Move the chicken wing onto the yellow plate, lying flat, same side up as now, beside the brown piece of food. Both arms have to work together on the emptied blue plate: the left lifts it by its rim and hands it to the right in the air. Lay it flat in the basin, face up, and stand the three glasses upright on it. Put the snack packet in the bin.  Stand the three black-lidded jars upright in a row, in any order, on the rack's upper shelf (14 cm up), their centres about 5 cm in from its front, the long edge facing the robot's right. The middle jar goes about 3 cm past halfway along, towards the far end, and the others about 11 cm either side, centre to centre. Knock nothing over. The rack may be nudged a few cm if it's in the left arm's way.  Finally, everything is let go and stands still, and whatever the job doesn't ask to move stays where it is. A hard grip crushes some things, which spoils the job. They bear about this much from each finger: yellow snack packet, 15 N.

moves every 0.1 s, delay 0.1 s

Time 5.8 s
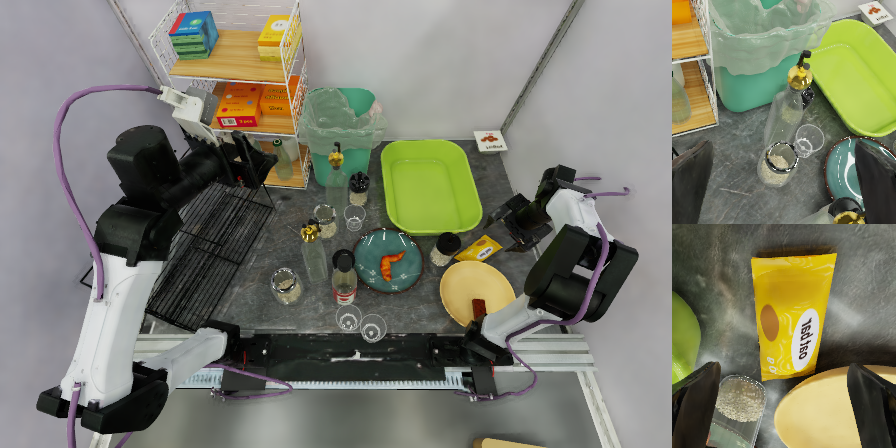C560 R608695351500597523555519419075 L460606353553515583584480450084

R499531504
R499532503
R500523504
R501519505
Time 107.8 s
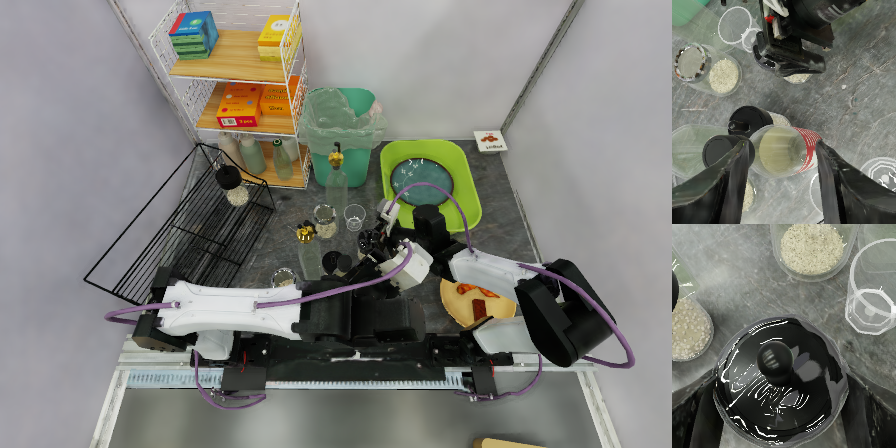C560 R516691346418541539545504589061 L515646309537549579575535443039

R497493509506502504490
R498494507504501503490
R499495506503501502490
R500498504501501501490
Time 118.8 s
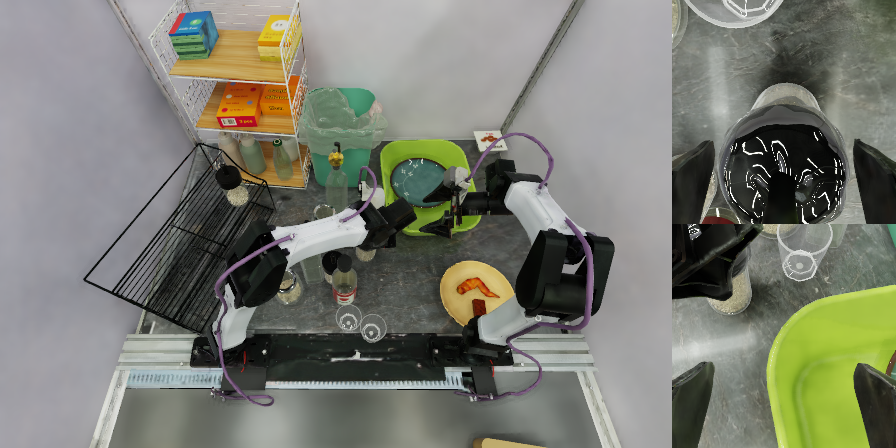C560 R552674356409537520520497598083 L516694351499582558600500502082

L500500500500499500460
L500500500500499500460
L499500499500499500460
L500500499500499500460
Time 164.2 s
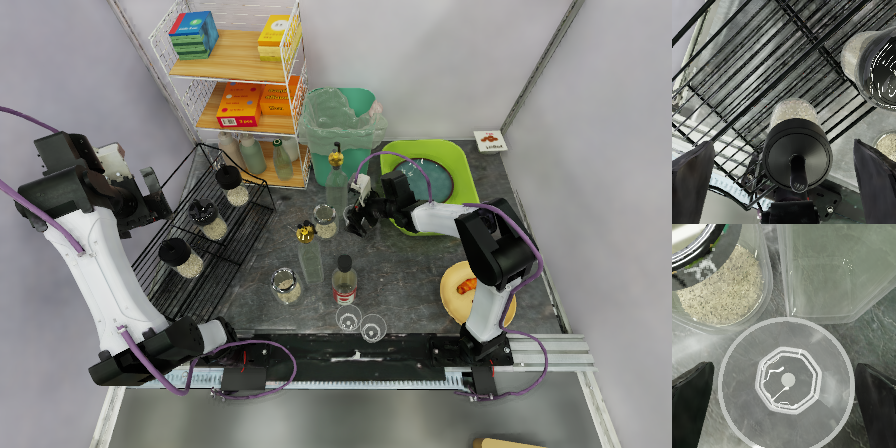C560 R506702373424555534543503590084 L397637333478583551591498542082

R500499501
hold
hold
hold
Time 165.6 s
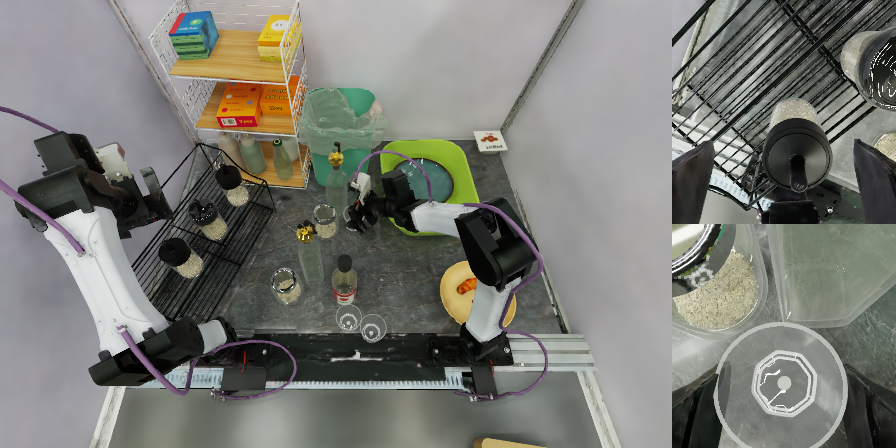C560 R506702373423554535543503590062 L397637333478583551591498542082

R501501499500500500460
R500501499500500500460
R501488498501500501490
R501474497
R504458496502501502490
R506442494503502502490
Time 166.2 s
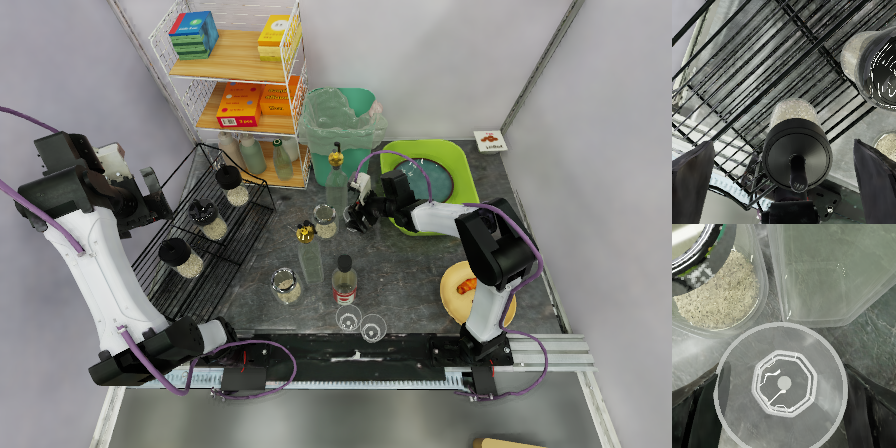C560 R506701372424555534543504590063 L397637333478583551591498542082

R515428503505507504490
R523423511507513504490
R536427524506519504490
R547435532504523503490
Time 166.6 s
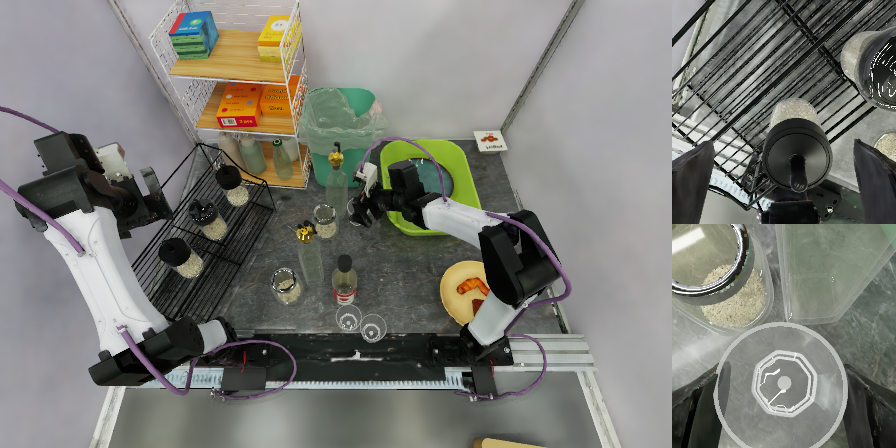C560 R511684372425552542550502587063 L397637333478583551591498542082

R547449537502523502490
R542459536502521501490
R537466533501518500490
R524473522501512500490
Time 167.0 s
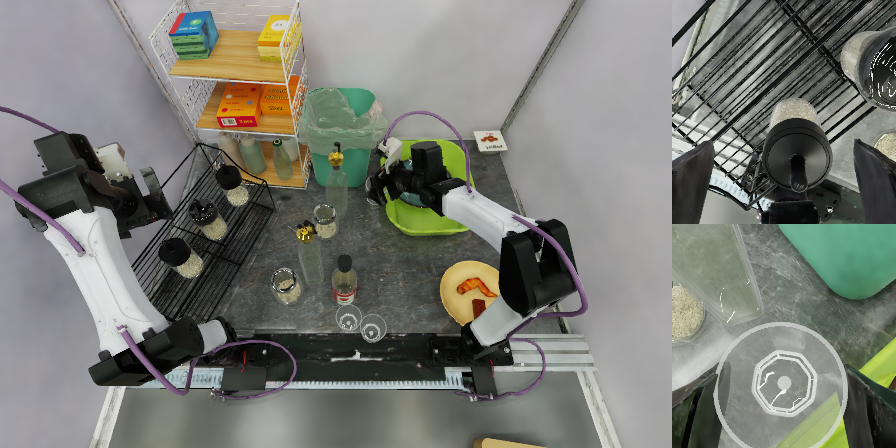C560 R523675382434551555566502575063 L397637333478583551591498542082

R525479525502512500490
R527487528501512500490
R533491535500514500490
R527492529501511500490
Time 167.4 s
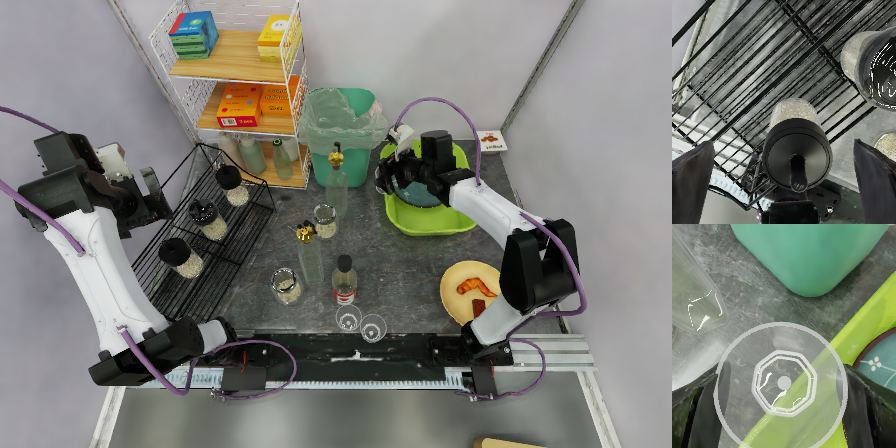C560 R531672390442552563575503566063 L397637333478583551591498542082

R528494528502511500490
R528496526502511500490
R533497533503512500490
R528494529504510500490
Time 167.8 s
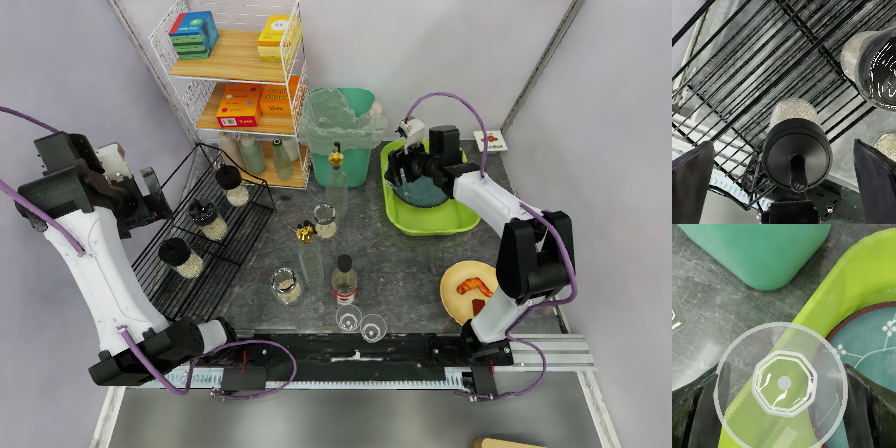C560 R538674395448554567580503560063 L397637333478583551591498542082

R530494530505511500490
R529493531506511501490
R533494536507512501490
R527491532507510501490
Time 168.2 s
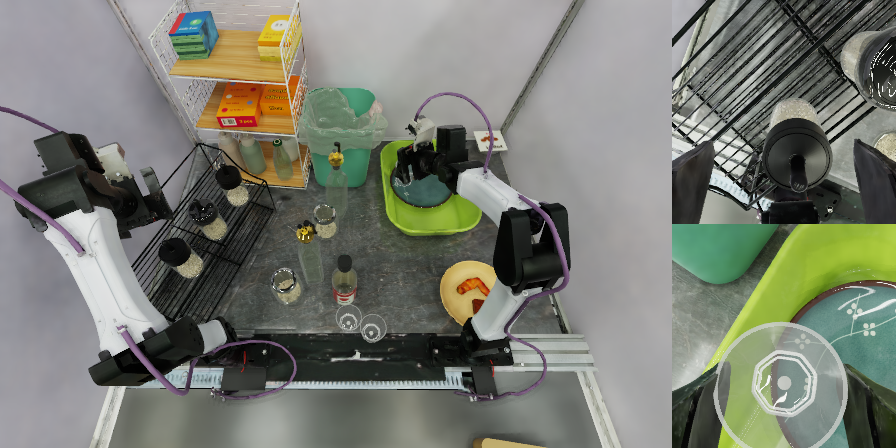C560 R547680402456556570586504550063 L397637333478583551591498542082

R529491532508511500490
R529490533508511500490
R533491538509513500490
R528489533508511500490
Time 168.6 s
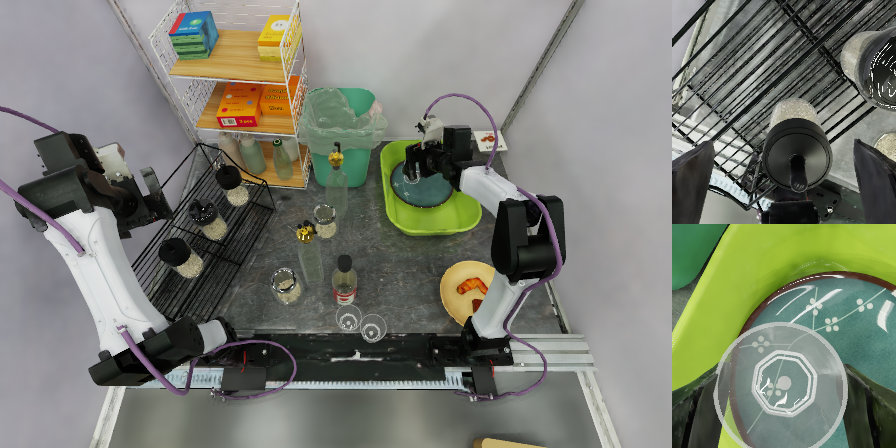C560 R555684408464557574591504542063 L397637333478583551591498542082

R531492533508512500490
R531492533508513500490
R530491535509513500490
R530498534508514500490
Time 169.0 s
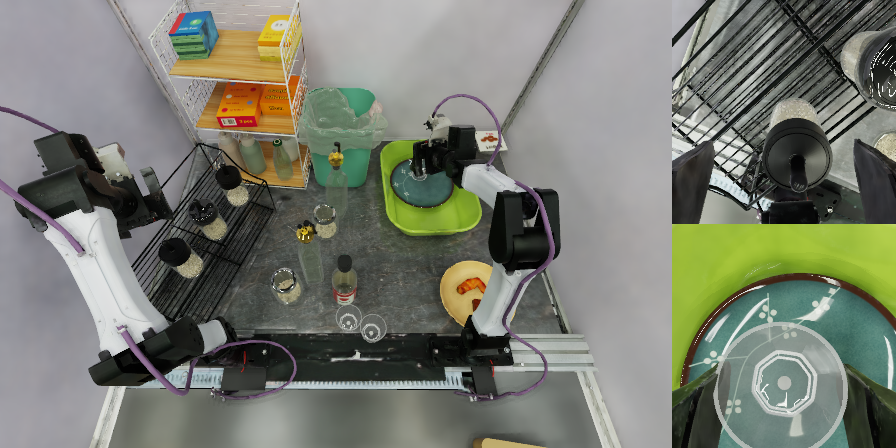C560 R562688414471557577594504533063 L397637333478583551591498542082

R528501530508514500490
R520496525508511500490
R514496521508507500490
R509494517509505500490
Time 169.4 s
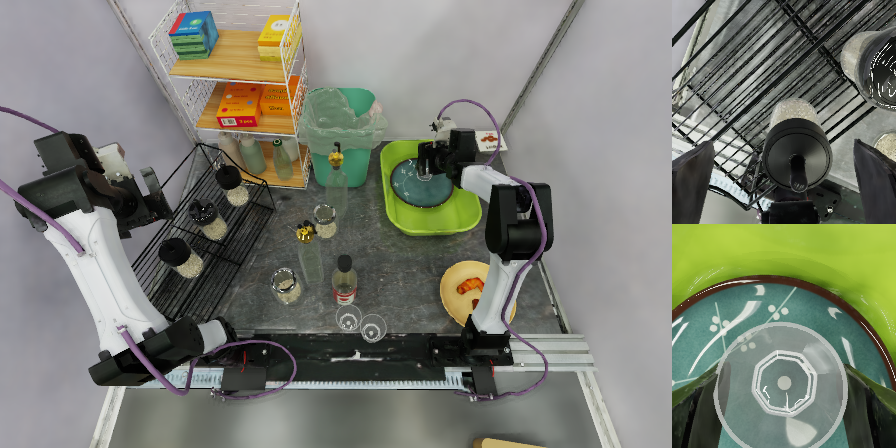C560 R568696419480558579597504523063 L397637333478583551591498542082

R507492516509503500490
R507496513508503500490
R506500509506502499490
R507503506504502499490
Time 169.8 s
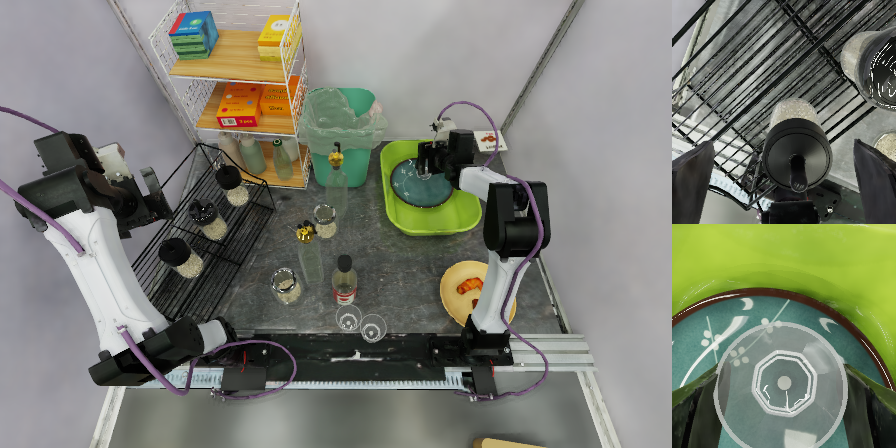C560 R568696421480555581597503522063 L397637333478583551591498542082

R507505503502502499490
R507504502
R507504501501502499490
R507505500
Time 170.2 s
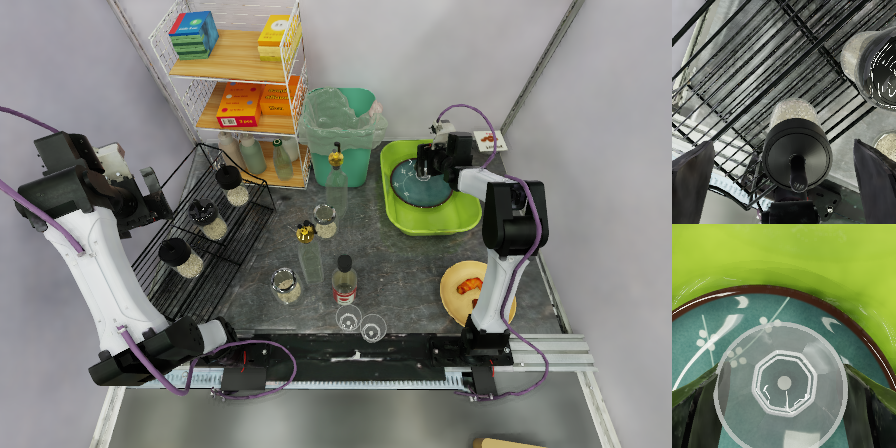C560 R568699421480555581597503522063 L397637333478583551591498542082

R507503501
R507501502
R507501501
R507501501
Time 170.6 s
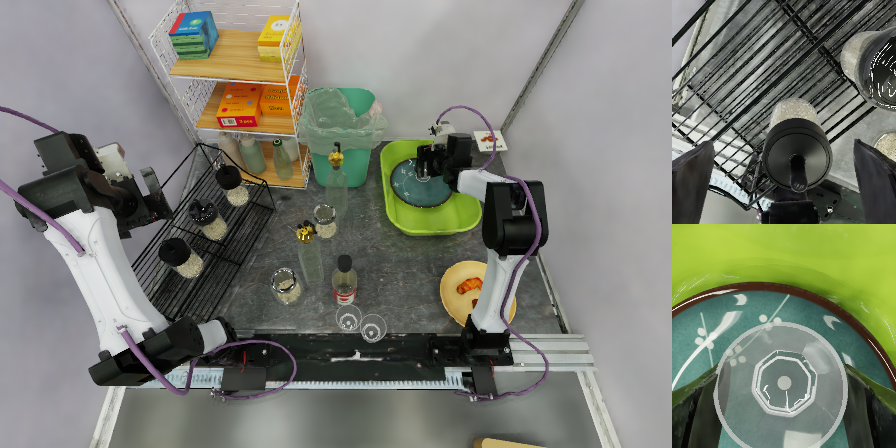C560 R568700421480555581597503522063 L397637333478583551591498542082

R507501501
R507501501
R507501501
R506501501
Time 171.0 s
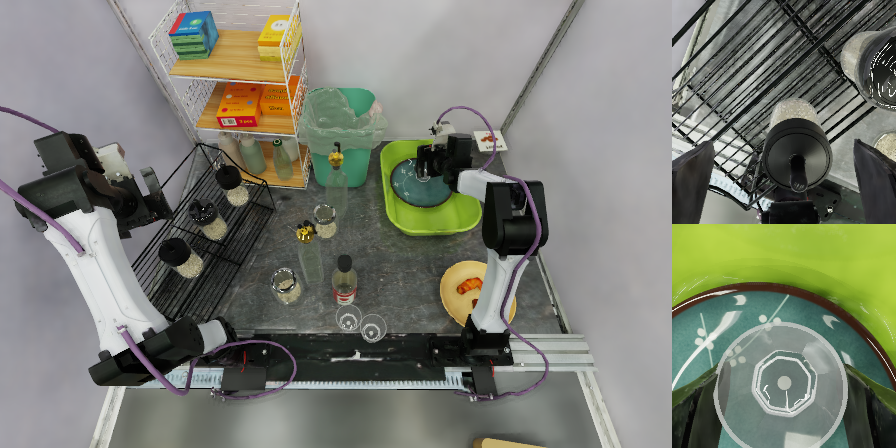C560 R569700421480554582598504522063 L397637333478583551591498542082

R506501501
R505501500
R505501500
R504501500
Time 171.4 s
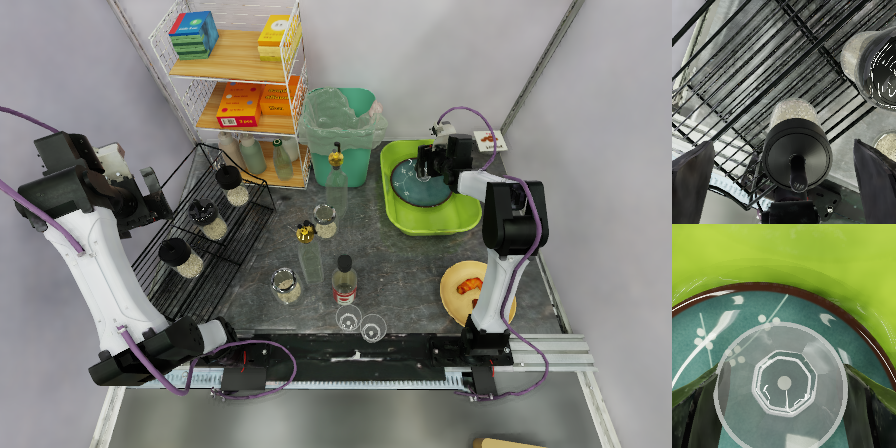C560 R569700421480554582598504521063 L397637333478583551591498542082

R503501500
R503501500
R502501500
R502501500
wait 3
R501501500499500499522
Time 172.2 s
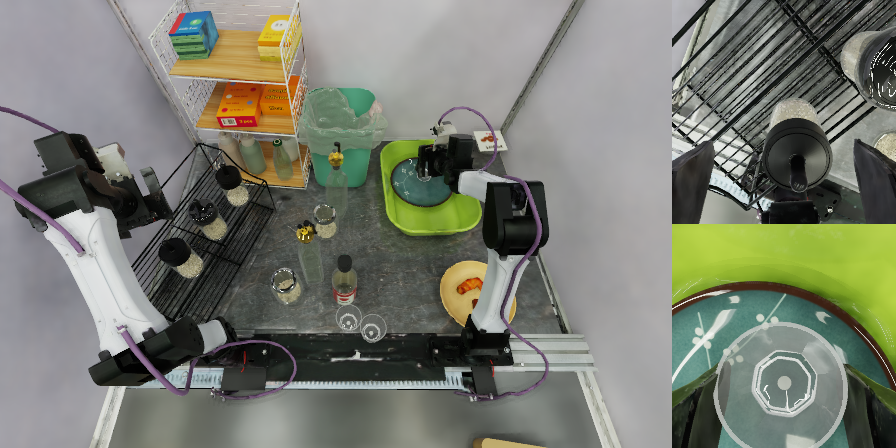C560 R569700421481554582598503521063 L397637333478583551591498542082

R501501500499501499522
R501501500499501499521
R494500499
R488500499499497503500
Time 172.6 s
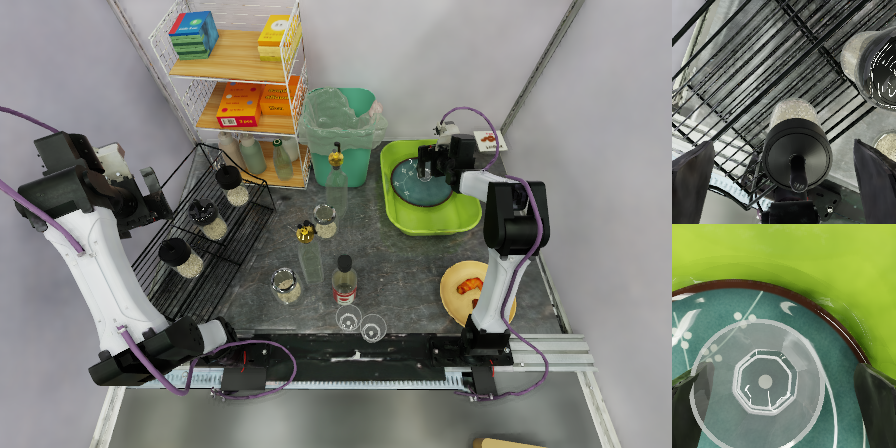C560 R573700421486554583599500517083 L397637333478583551591498542082

R488500499499496503500
R490500499499497503500
R492488496499498503500
R494474493500498502500
R494453485500496502500
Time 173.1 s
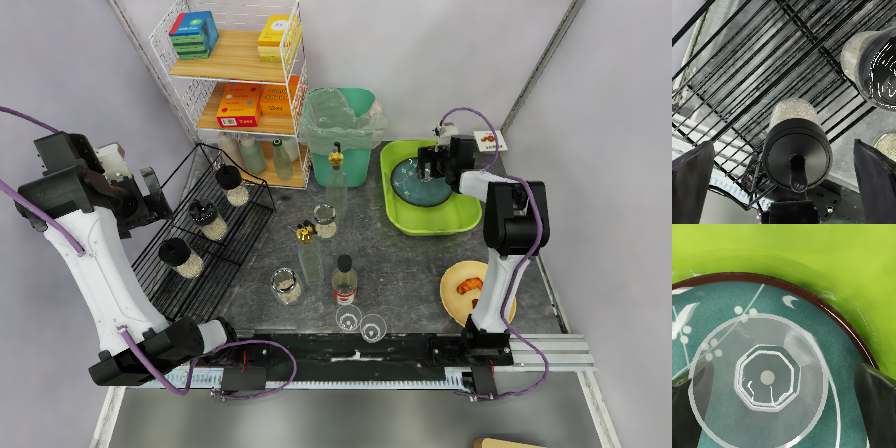C560 R573701420485556581598501518084 L397637333478583551591498542082

R494430478501494502500
R494428483504494502500
R491426472505491500500
R486438458502487498500
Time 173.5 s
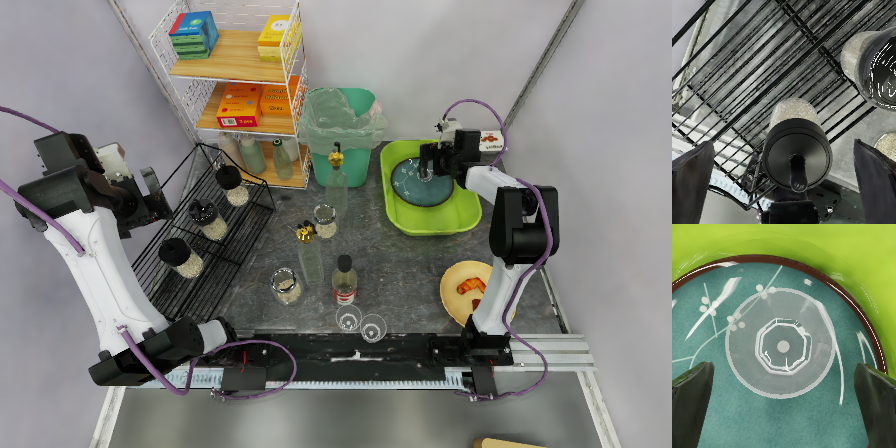C560 R571688415481557580598502522084 L397637333478583551591498542082

R483461446497485497500
R482476440496485496500
R481488441495485496500
R482497453495488497500
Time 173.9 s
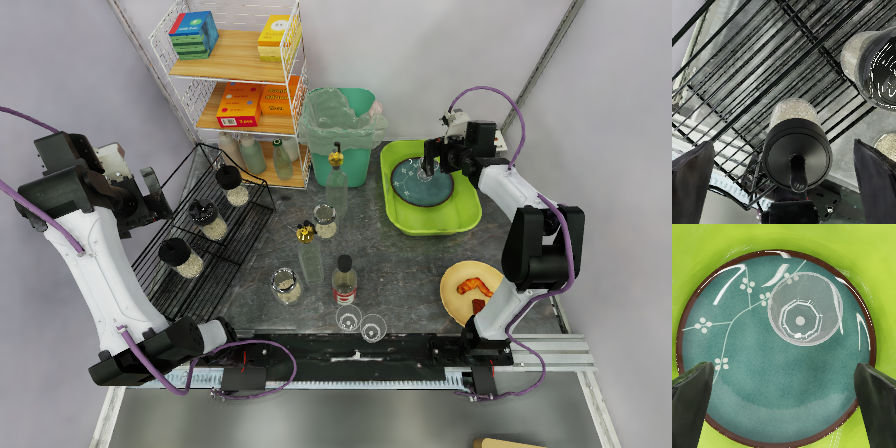C560 R569677403475559577595500531084 L397637333478583551591498542082

R481499455496488498500
R480498455497489498500
R479498448497488498500
R481494458498490499500
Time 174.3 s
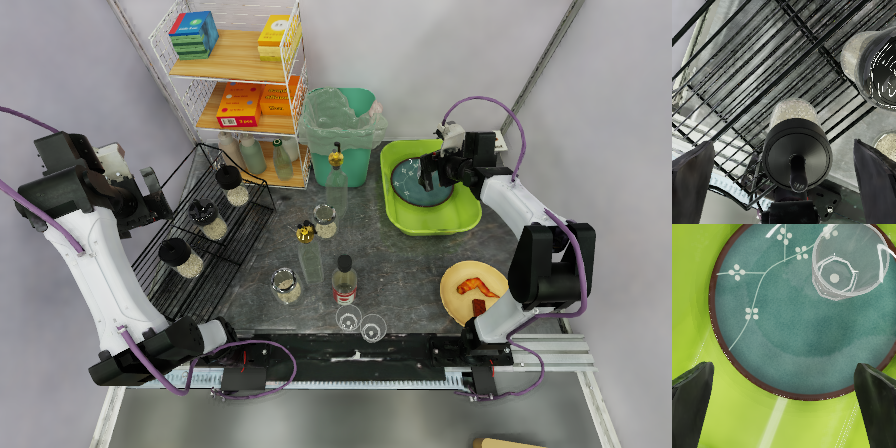C560 R564679389470564570592499540084 L397637333478583551591498542082

R481494458499490499500
R481498457498490499500
R479504449497490498500
R482502457497491499500
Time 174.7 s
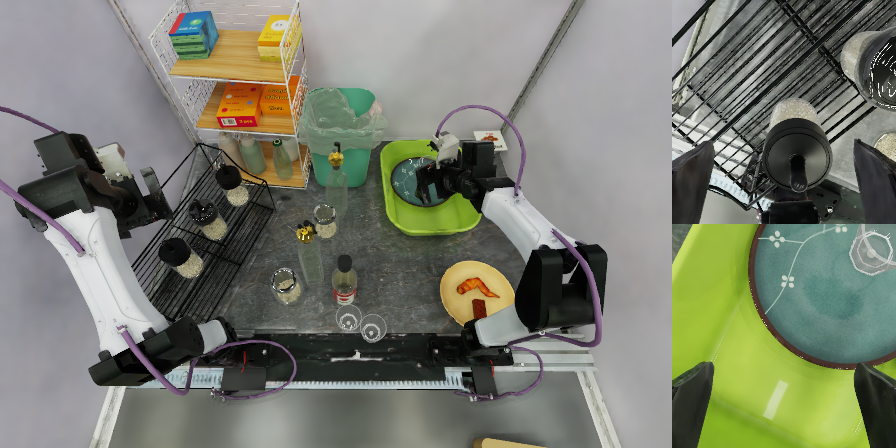C560 R559678378465566566588498547084 L397637333478583551591498542082

R482501458498491499500
R483503458498491499500
R480508450496491499500
R483506457497492499500
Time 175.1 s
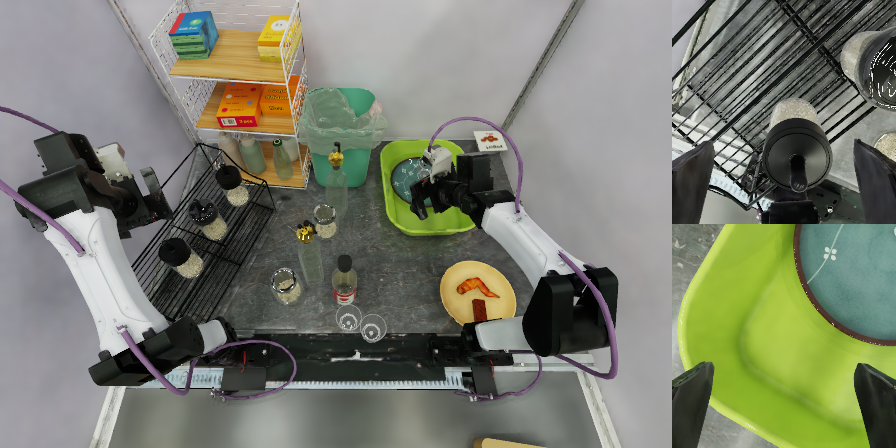C560 R553678367461568562584498554084 L397637333478583551591498542082

R485504459497493499500
R486506458497493498500
R484510452496492498500
R488509458496494498500
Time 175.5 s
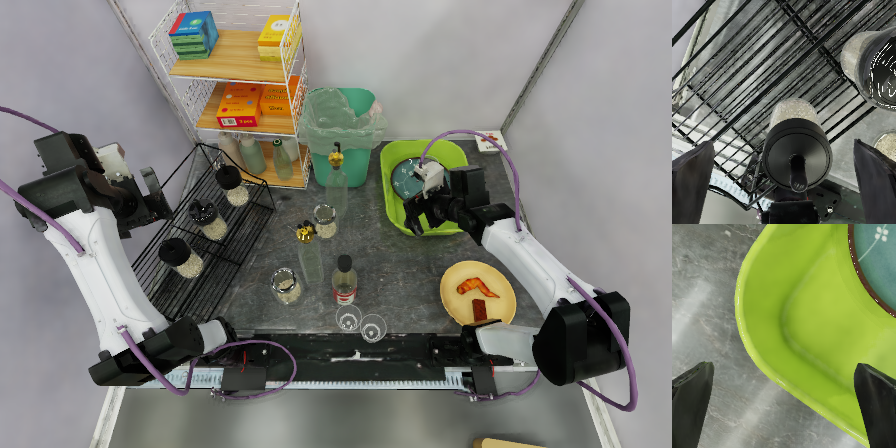C560 R547679355457570557579498562084 L397637333478583551591498542082

R489509459496495498500
R490510459496495497500
R487513452495494497500
R491511459495496497500
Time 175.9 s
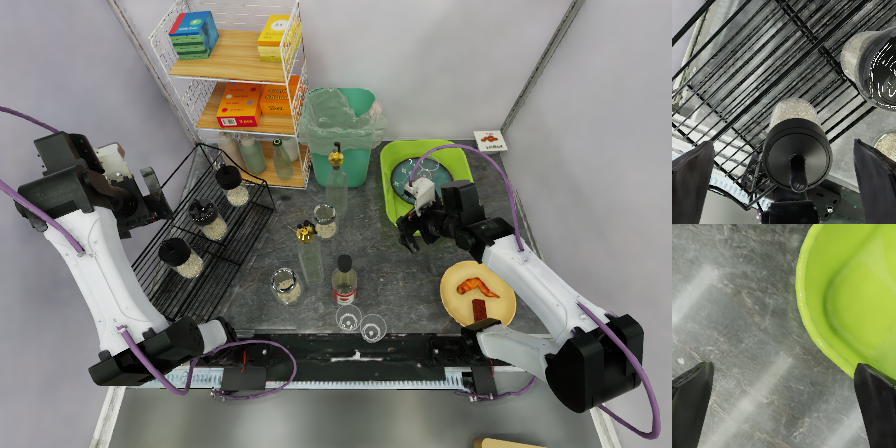C560 R543679346454571553574497568084 L397637333478583551591498542082

R492511460495497498500
R492512459495498497500
R489515452494496497500
R492513460495498498500
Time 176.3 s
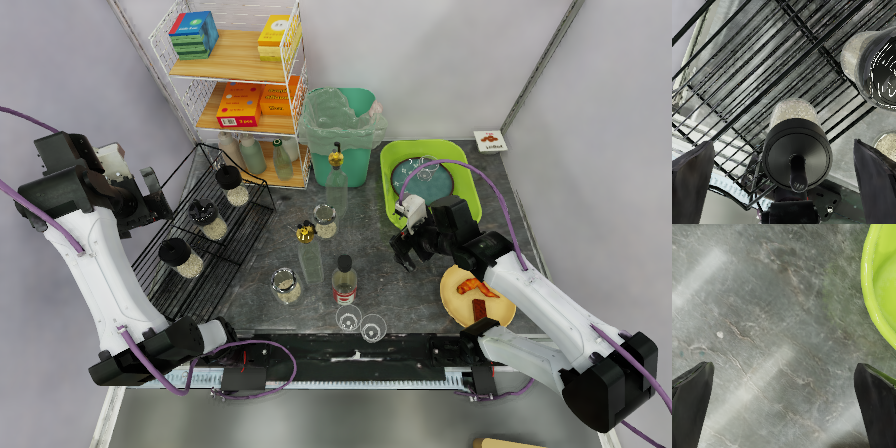C560 R537681332451574546566497575084 L397637333478583551591498542082

R494513463495499498500
R494514462494499497500
R491516456493498496500
R494513463494499497500
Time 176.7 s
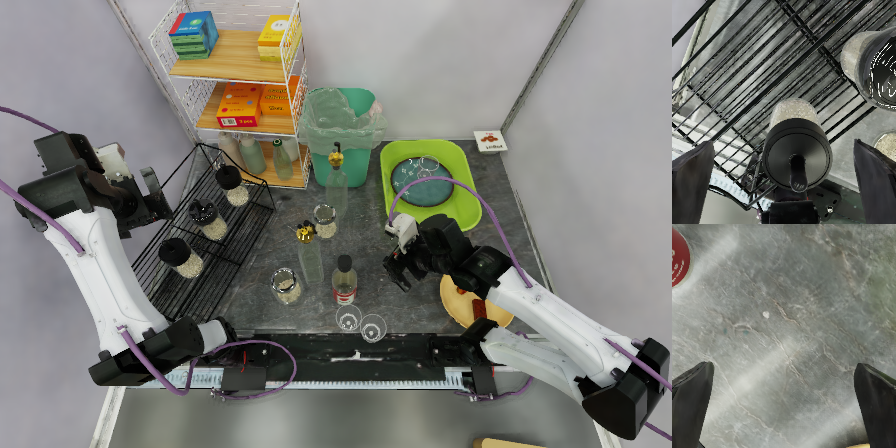C560 R532682321448575540560499580084 L397637333478583551591498542082

R496514465495500497500
R497515464495501497500
R493517459495499496500
R496515466495500497500
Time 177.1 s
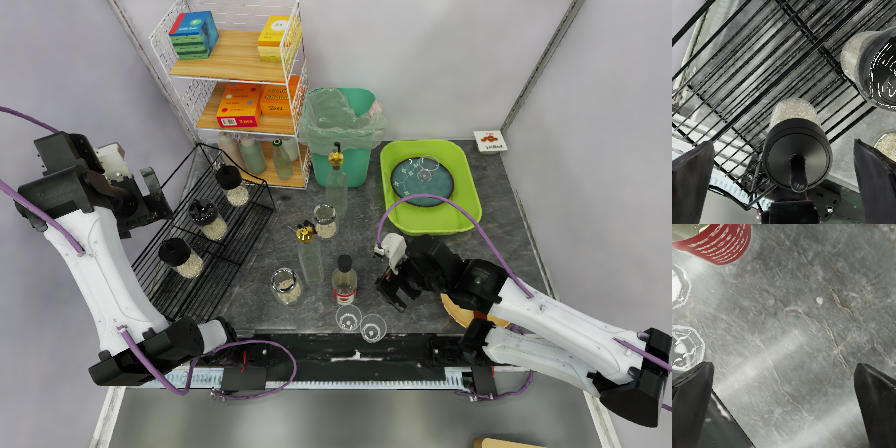C560 R528683311447577534554500584084 L397637333478583551591498542082

R497515470496502497500
R497516471497502497500
R496517470497501496500
R498515477498502496500
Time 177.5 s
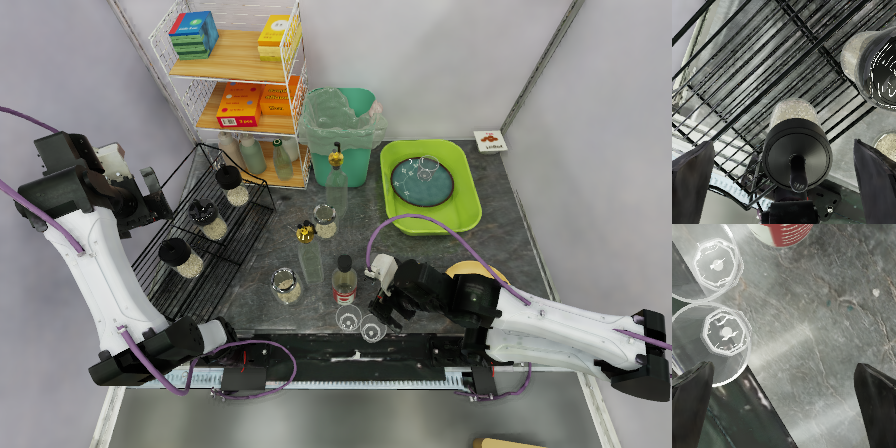C560 R523686298445579527547502588084 L397637333478583551591498542082

R500515485499504497500
R501513488499505497500
R501513488500504497500
R500511490500503498500
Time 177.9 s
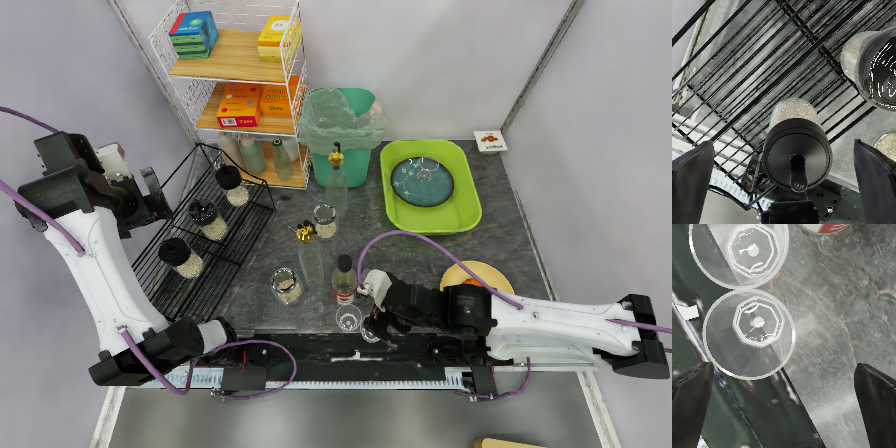C560 R521688293447581525546502589084 L397637333478583551591498542082

R501509493500504499500
R501508497501504499500
R501509497501504499500
R501509497501503499500
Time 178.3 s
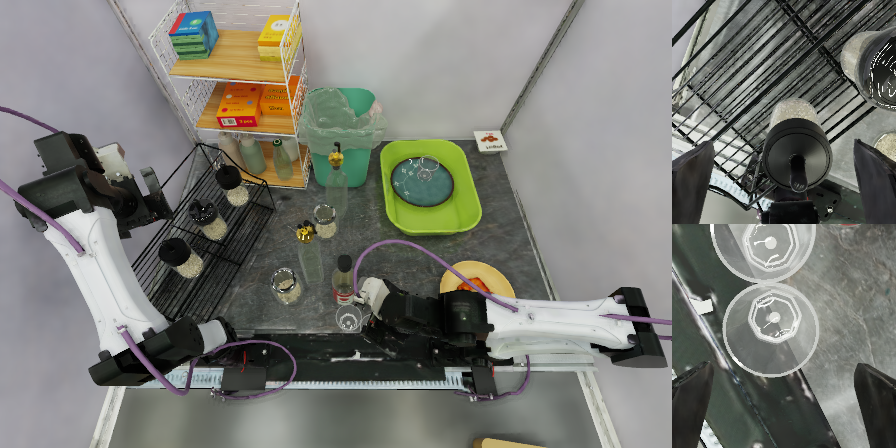C560 R520689289449582524545502589084 L397637333478583551591498542082

R500508496
R500507497
R500507499501503501500
R501506502501503501500
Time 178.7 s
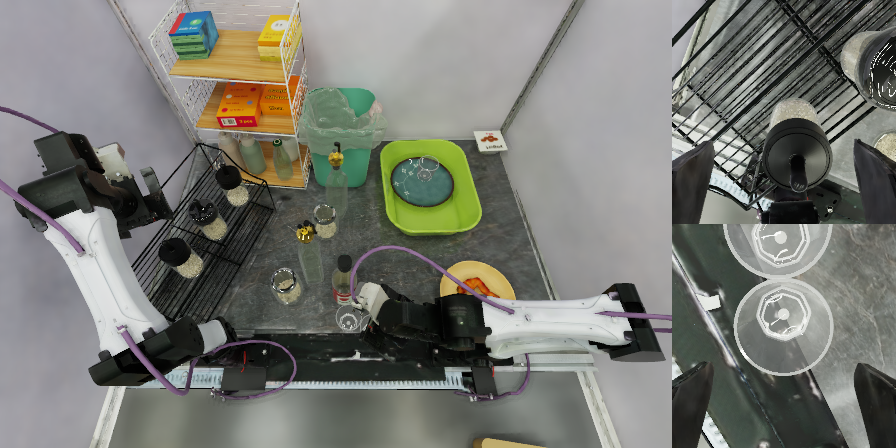C560 R520690287449583524544502590084 L397637333478583551591498542082

R501506503501503501500
R502505503501503501500
R502505503501503500500
R502504503501503500500
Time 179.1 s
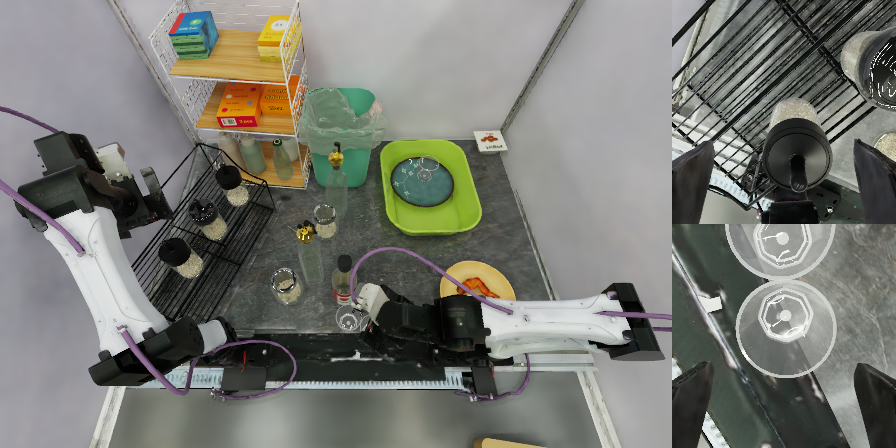C560 R520691287449583524545502589084 L397637333478583551591498542082

R500501502
hold
hold
hold
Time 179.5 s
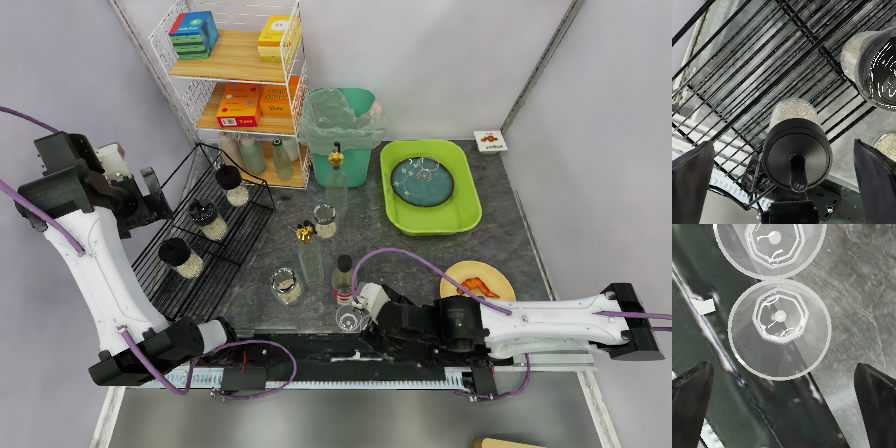C560 R520692288449582526547501588084 L397637333478583551591498542082

hold
R495508501
R491515502
R491516502
